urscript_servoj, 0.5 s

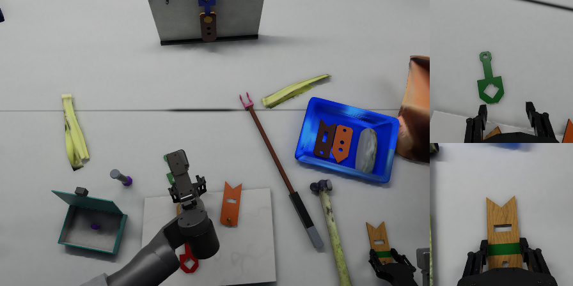R joints 54 87 -98 -104 91 4 -16, 418 -419 16, 67 3 -74, 4 -100 0, 47. L joints -73 17 91 -70 -129 6 71, 592 105 59, 54 20 -82, 34 -94 -1, 59. Camera 451 8 864, 30 3 -95, 2 -100 -2
servoj([0.9419, 1.5187, -1.7174, -1.8186, 1.5828, 0.0782, -0.2767]) # right
rq_move(89) # right
servoj([-1.2715, 0.2898, 1.5930, -1.2176, -2.2503, 0.1077, 1.2402]) # left
rq_move(49) # left

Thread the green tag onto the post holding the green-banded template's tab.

rq_move(243) # right
servoj([-1.2491, 0.2724, 1.5870, -1.1004, -2.2375, 0.0619, 1.2263]) # left
rq_move(47) # left
